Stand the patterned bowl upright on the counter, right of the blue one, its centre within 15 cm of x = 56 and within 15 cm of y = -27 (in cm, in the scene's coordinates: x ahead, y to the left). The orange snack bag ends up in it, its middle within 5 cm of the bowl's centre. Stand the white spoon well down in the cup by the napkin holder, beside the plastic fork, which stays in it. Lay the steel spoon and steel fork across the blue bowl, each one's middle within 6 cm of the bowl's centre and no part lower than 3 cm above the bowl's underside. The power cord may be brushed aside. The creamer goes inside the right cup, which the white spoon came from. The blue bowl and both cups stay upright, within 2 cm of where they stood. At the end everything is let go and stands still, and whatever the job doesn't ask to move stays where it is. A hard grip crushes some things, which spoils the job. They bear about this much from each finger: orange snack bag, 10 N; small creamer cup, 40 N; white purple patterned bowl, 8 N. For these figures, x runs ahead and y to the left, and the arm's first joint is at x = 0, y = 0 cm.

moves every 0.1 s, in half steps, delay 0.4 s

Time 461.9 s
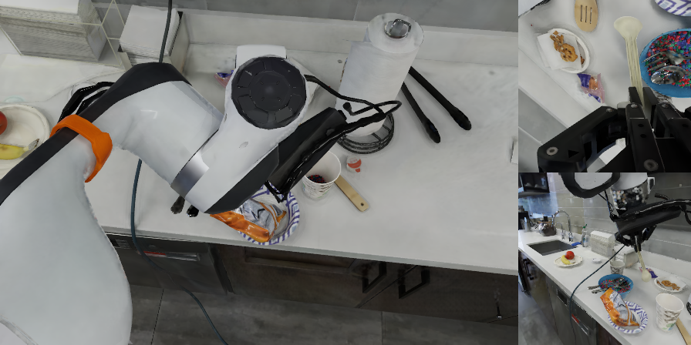C563 R499649352497588548428532438009e448563219

R420484507505496504491
R417486513506496505491
R408488518506496505491
R425492516506496505491
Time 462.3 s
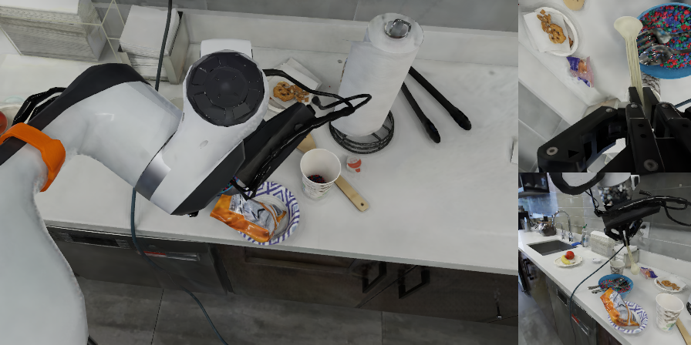C563 R485645352494587550430532436009e445562214

R428500529505496504491
R432506542505496504491
R426512556505496504491
R440514552505498504491
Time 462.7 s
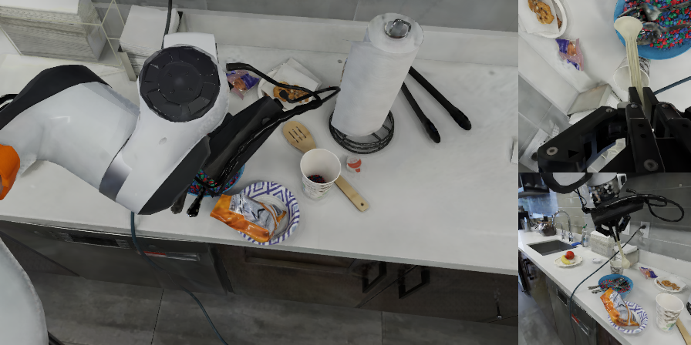C563 R473643354491586551431532435009e442563212

R452524569503496505491
R463530583503496505491
R468536600503496505491
R474534589502496504491
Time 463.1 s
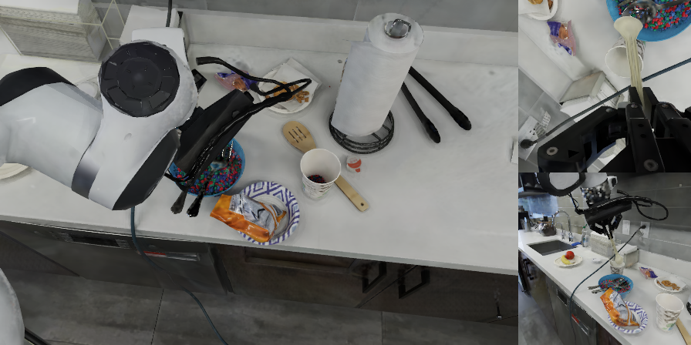C563 R464643357490585552433533434009e442563212

R465534590
R457532591502496504491
R451528589
R445542577
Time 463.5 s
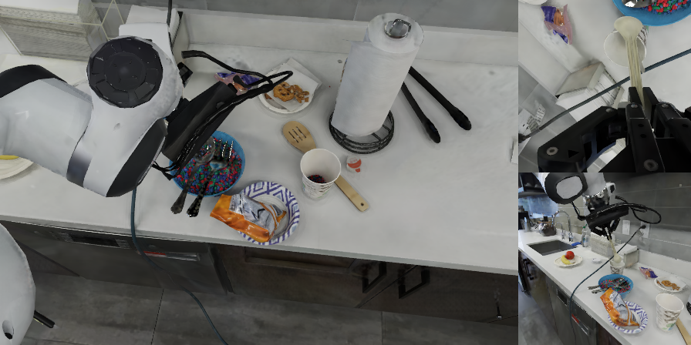C563 R457647365489584554433534434009e444563219

R445556564
R461576545
R478590534
R490580525
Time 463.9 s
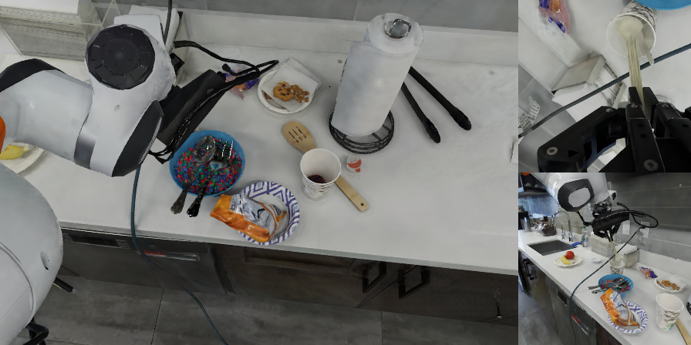C563 R452652375488583554434534433009e448565229

R498580519
R499574514
R497568510
R495554509
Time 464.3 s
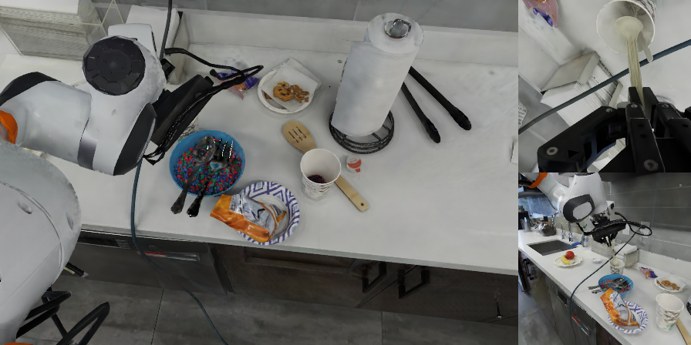C563 R446660379487583554434533433009e450567237

R496546507
R496538507
R496534507
R496524507
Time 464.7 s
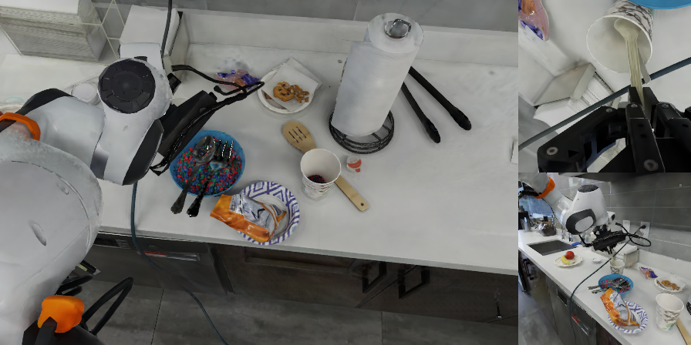C563 R446671380487583554433532434009e452569243

R498522506
R498522506
R498524506
R498526506
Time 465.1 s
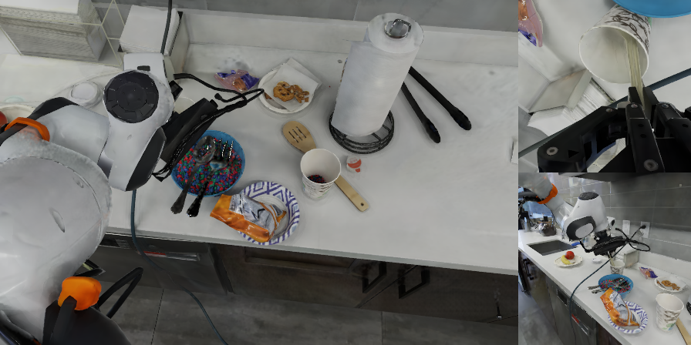C563 R446678381487583554433533434009e453571246

R498526506
R499520507
R499514507
R499510507
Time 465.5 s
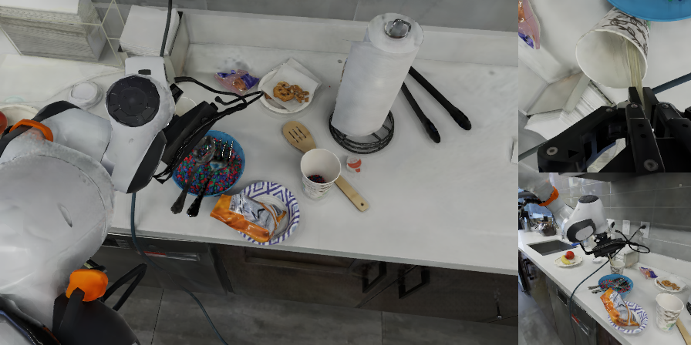C563 R446680381487583554433533433009e454571248

R498506506
R498506506
R501506506
R502504504
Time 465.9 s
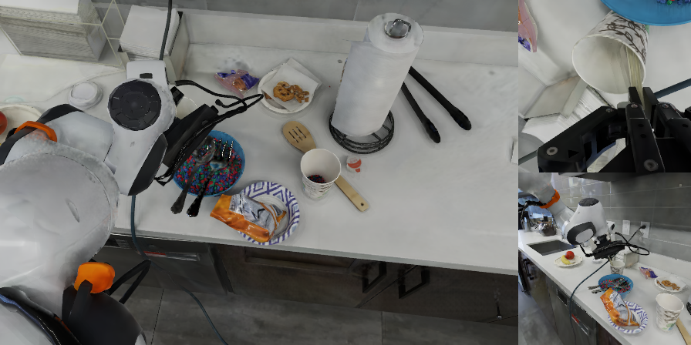C563 R446682381487583554433533433009e454572249

R503502505
R501500506
R498498506
R498498506
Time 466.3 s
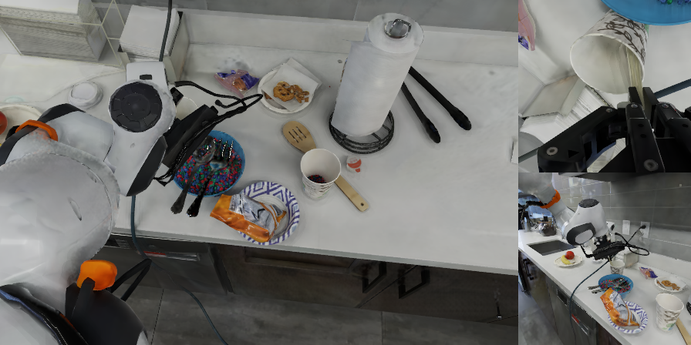C563 R445682381487583554434533433009e454572249

R497498503
hold
hold
hold
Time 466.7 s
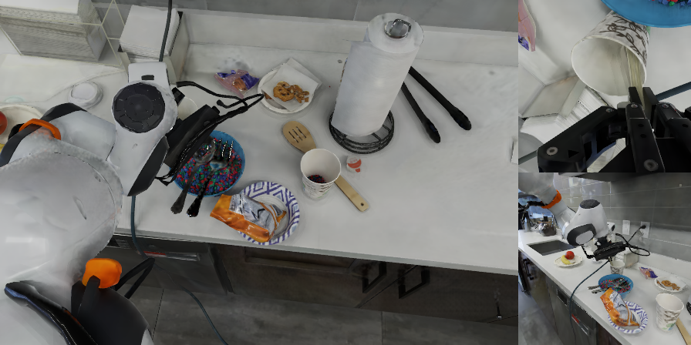C563 R446683381486583554434533433009e455573250

hold
R498500499500500500515
R498500499500500500515
R498500499500500500514
R501500498500500500505
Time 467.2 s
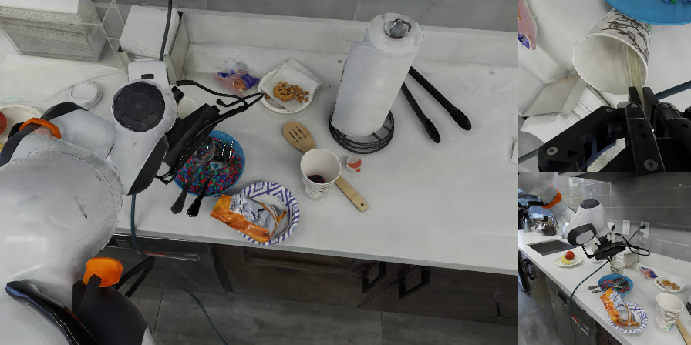C563 R446683382486583554434533433009e455573250

hold
hold
hold
hold
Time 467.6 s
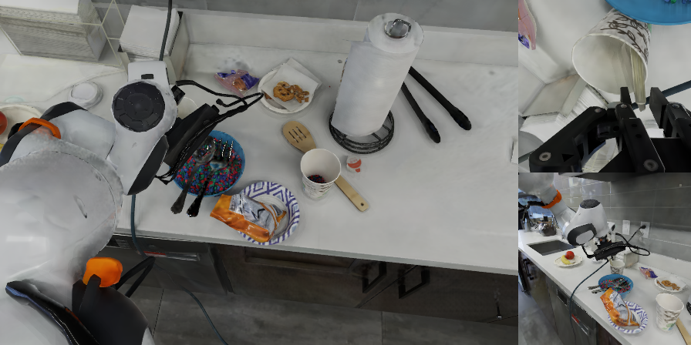C563 R446683382486583554434533433024e455573250

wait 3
R503478490
R505456478
R527442467496508502500
R547436455492514504500
R571454447486522504500
R590472444482530506500
R593488447481534508500
R596498449481536508500
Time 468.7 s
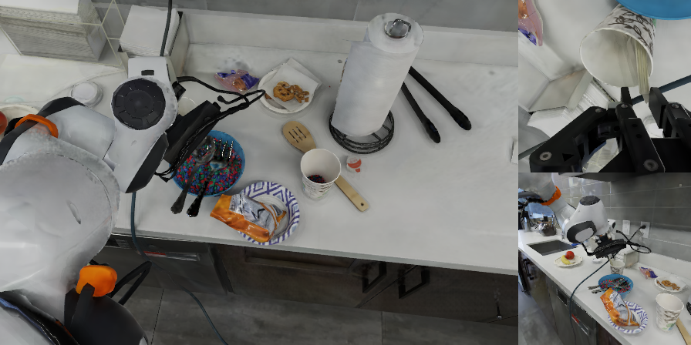C563 R447678382486582556433534434024e455572248

R596502452479536506500
R592502454479536506500
R592498454478536508500
R594494458480536509500
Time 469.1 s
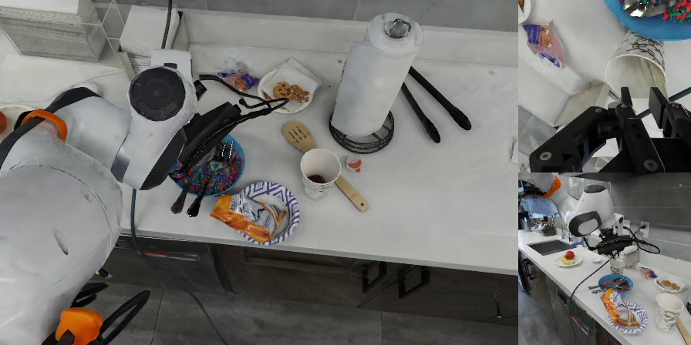C563 R460673378490584553424528441024e454569242

R593492462481536508500
R593490465481536508500
R595492466481538508500
R592492467481538508500
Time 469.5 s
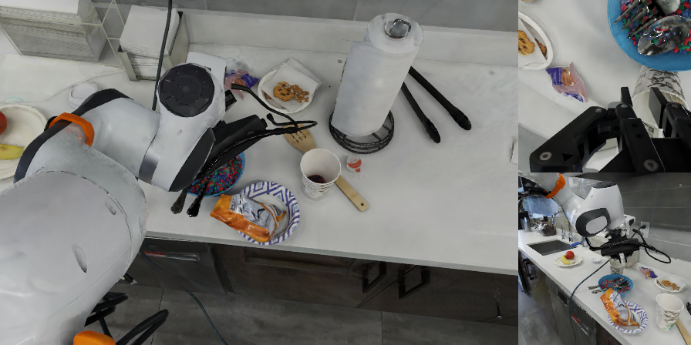C563 R472675373495588548416522451024e456568241

R595494469481538508500
R596498470481538508500
R594500473481536508500
R597504476481538508500
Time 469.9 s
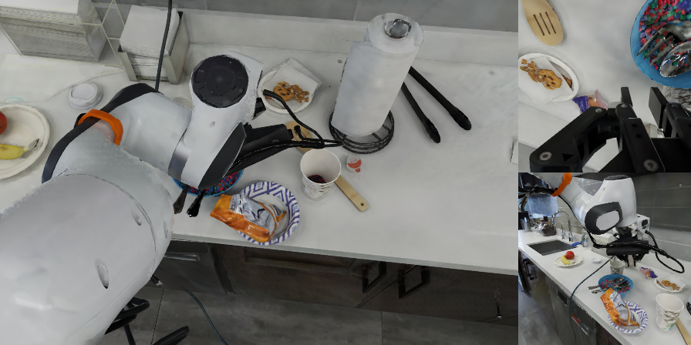C563 R488674369499591541407514466024e458568240

R600508478480538509500
R596508480479538506500
R599514486479538506500
R600518488479540506500
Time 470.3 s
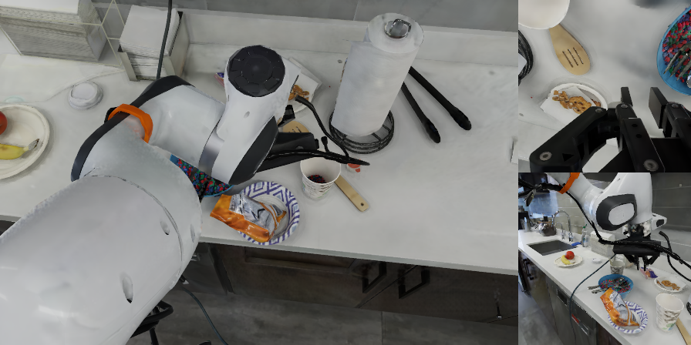C563 R501673364501594535402509481024e461569240

R596520490479538506500
R598524494479536506500
R599530498479536506500
R602532501479536506500
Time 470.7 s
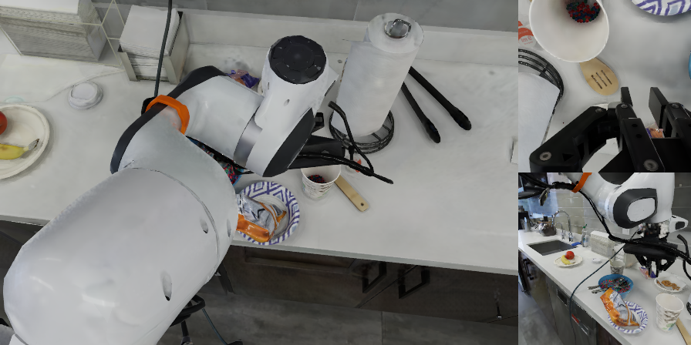C563 R515674361503596528400504496024e465571243

R578526502482528503500
R577530506483528502500
R579534510483530502500
R585538510482530503500
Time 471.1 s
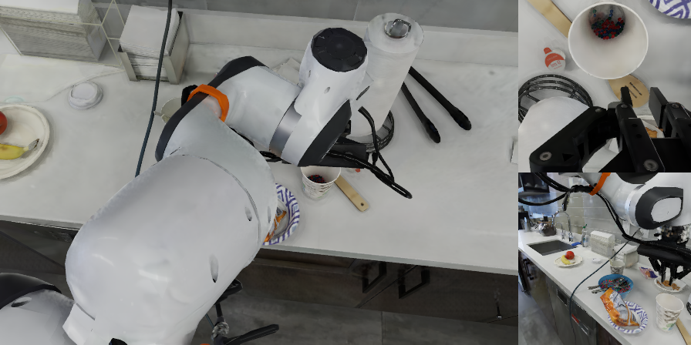C563 R528677360502598521401499512024e470575248

R575532507483526502500
R571532508484524500500
R561528508484522500500
R555524506484520500500
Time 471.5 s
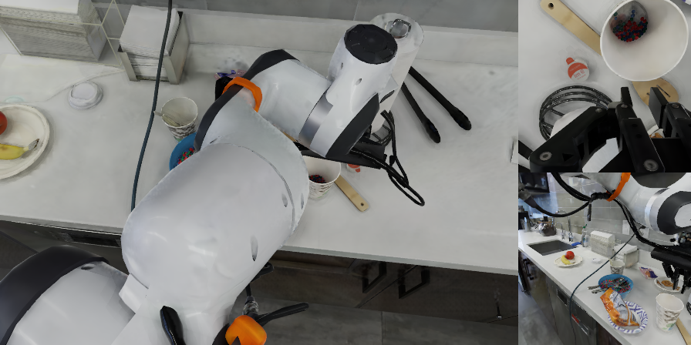C563 R538682362501599516403497523024e476581254

R550520505486520499500
R546518501487518497500
R540514499487516497500
R534512497487514497500
